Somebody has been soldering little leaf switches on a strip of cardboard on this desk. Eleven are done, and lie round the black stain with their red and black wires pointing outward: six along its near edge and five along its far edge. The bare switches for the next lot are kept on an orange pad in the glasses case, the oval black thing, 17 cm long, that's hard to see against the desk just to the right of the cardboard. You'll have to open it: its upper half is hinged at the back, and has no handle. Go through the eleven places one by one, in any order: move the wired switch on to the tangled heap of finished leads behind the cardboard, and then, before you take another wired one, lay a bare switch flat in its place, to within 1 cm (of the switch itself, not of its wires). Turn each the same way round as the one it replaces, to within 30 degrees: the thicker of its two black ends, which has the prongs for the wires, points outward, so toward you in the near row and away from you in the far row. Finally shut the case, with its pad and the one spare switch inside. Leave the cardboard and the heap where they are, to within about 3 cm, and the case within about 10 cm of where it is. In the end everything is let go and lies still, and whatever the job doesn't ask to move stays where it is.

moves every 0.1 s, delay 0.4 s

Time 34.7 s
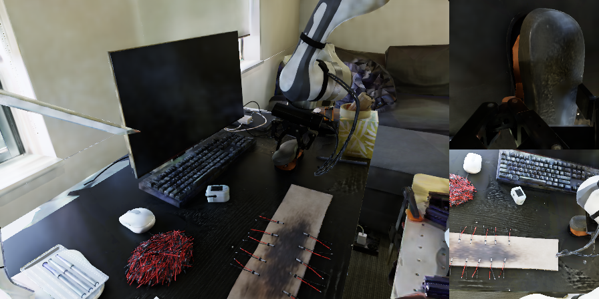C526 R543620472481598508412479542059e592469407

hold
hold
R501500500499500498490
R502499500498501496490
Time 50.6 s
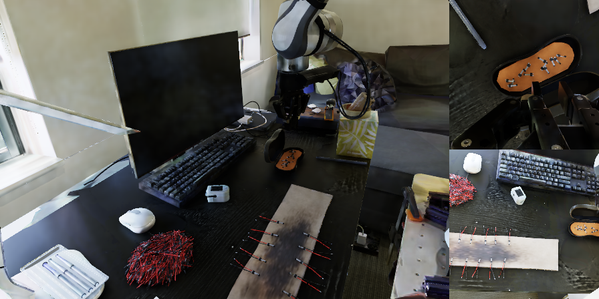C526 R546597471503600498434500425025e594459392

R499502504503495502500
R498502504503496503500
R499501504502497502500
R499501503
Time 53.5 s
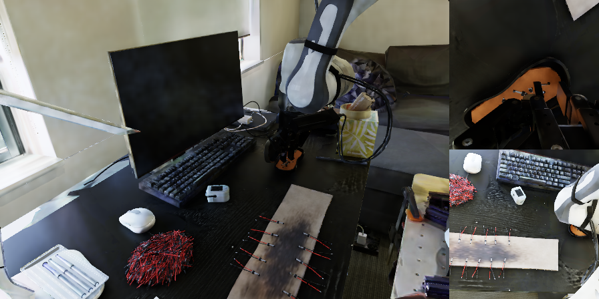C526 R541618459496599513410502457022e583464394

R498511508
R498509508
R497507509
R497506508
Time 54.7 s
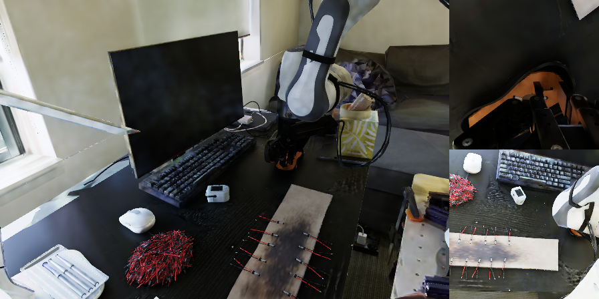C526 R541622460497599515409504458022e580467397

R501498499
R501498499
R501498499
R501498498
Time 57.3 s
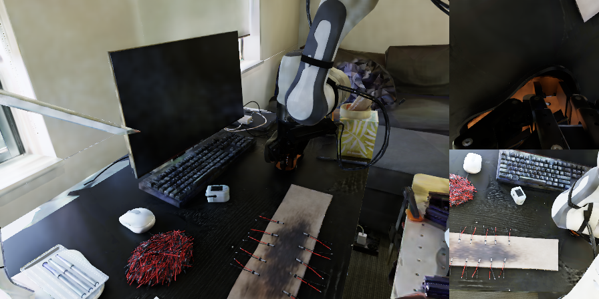C526 R542624460499599514409505458022e579468398

hold
hold
hold
hold
hold
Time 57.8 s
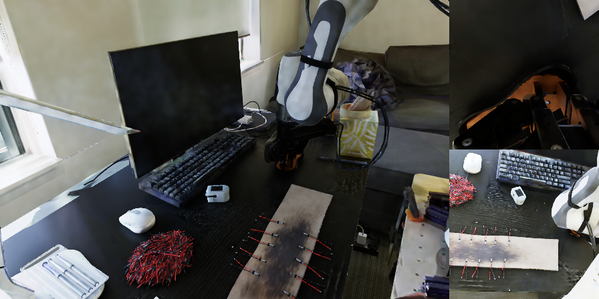C526 R541624460498599514409504458022e579469398

R500500500500501500478
R500500499500501500478
R500500499500500500481
R500500499500500500485
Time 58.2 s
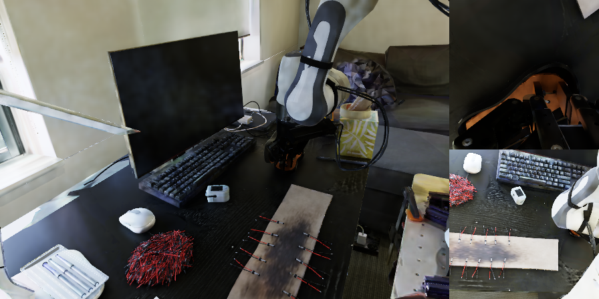C526 R541624460498599514409504458022e578469398

R500500499500500500485
R500500499500500500485
hold
hold
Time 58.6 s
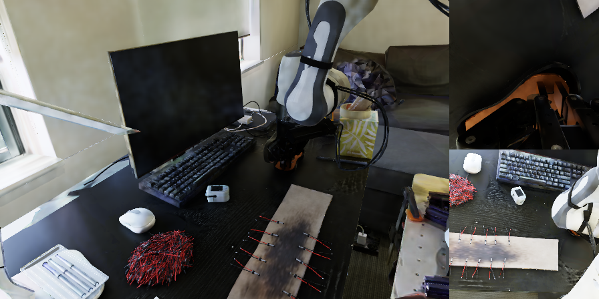C526 R541624460498599515409504458015e579468397

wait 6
R501497500
R501494500
R501486500
R501478500
R501463500
R503450498
R506441495
R508436492
R509435490
R509436489497499499490
R509453489497499499490
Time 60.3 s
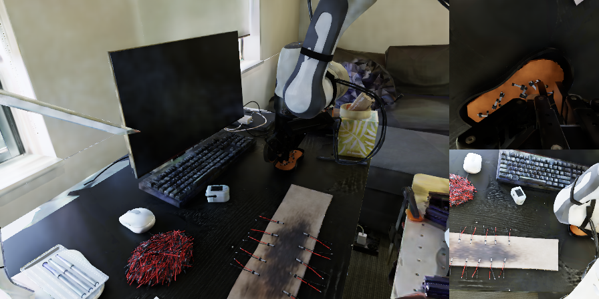C526 R539616463497599516409504459015e582464394

R510470489497498499490
R510486489497498499490
R509494490497498499490
R508497491497498499490
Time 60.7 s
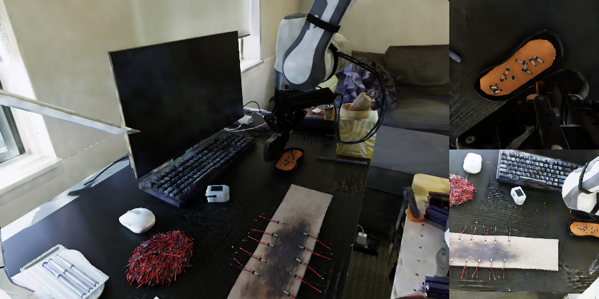C526 R538599463497599517408504460015e589457386

R507495493497498499490
R506494494
R503494496
R501495497
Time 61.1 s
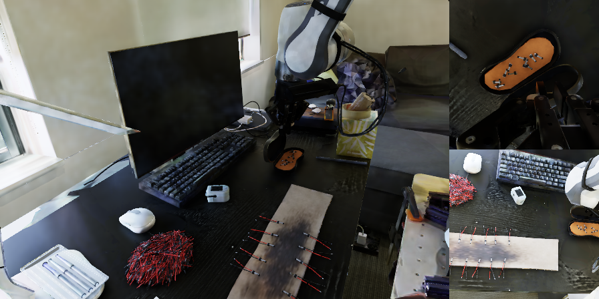C526 R540597462497599516409504460015e592455383

R500498498
hold
hold
R500502501
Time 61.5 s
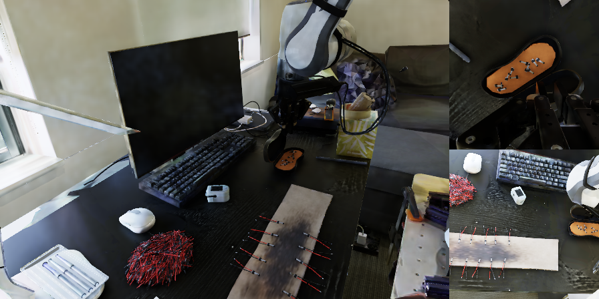C526 R541596461498599514409504458015e594454382

R500502502
R499501502
R499501502
R499501502
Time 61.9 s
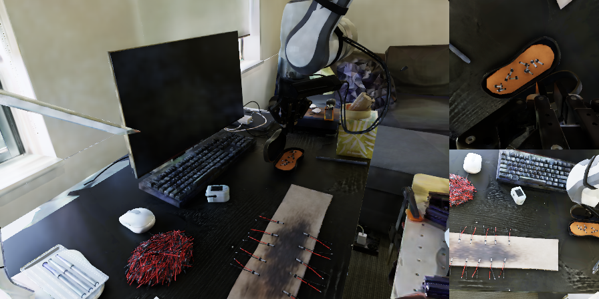C526 R541595460498599514409504458015e594454382

R499501502
R499501502
R502505499499501499490e498502503
R509514493494505498490e496504507
R520528481487510496490e492507513
R530542467480516494490e489510520
R535552451473520493490e486515527
R534556436466524493490e485519533
R528554422461526495490e485523538
R517547414458528497490e486526541
R503536411457529500490e488528543
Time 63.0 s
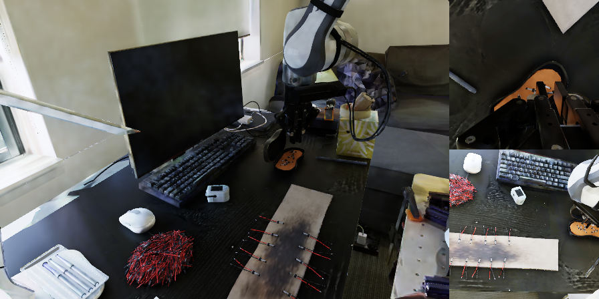C526 R549604451503600496404502471015e592456385

R489523415457529502490e491530543
R477512423458528505490e493531542
R469502436462526507490e496530539
R466496451467523507490e498528534
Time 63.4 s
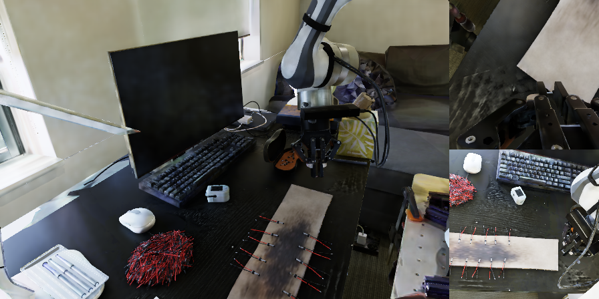C526 R557618423499589454400499500015e589461394

R469494466474519506490e499524528
R478496481482513504490e500518521
R488499492490508501490e500512514
R495501499495504500490
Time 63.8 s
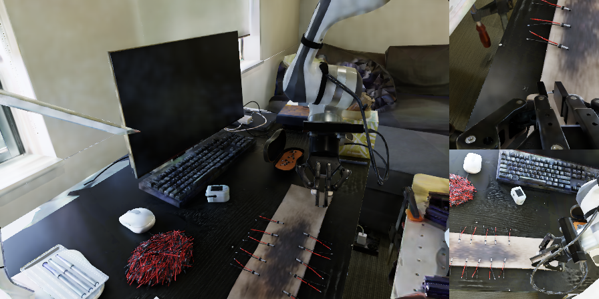C526 R550619399477562425404498528015e588468403

R498502501497502499490
R500502502
R500503502
R501503501
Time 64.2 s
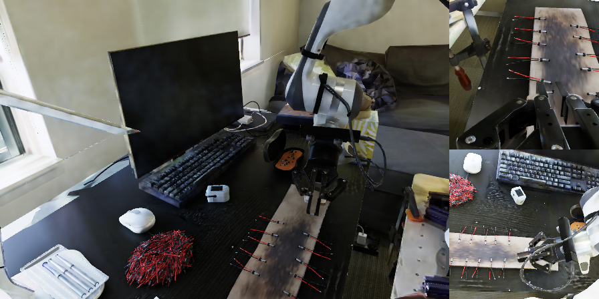C526 R544618393466550421408498538015e588472408

R501503501
R501503501
R501502501
hold
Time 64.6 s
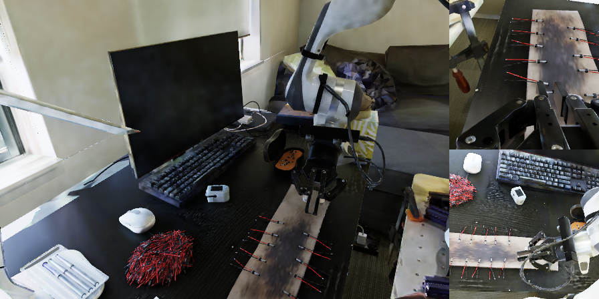C526 R544617394465549420408497539015e588472409

hold
hold
R502499499
R502499499
